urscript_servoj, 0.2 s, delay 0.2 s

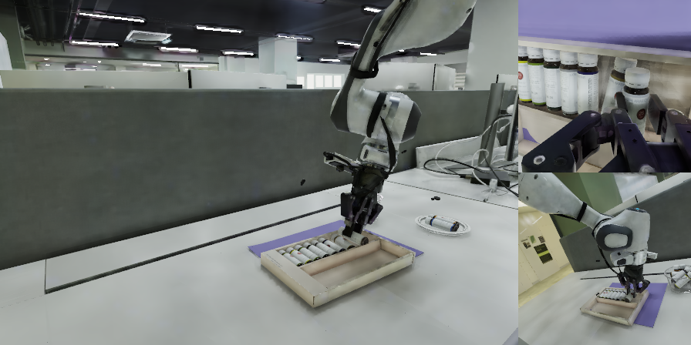R joints 11 45 -27 -107 58 128 129, 588 -74 41, 3 39 -92, -8 -92 -39, 22. Camera 150 499 354, 80 -55 -22, -57 -82 -2
servoj([0.1960, 0.7792, -0.4648, -1.8719, 1.0080, 2.2267, 2.2539])
rq_move(188)

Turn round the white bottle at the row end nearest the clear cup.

servoj([0.1952, 0.8022, -0.4593, -1.8624, 1.0274, 2.2620, 2.2439])
rq_move(133)
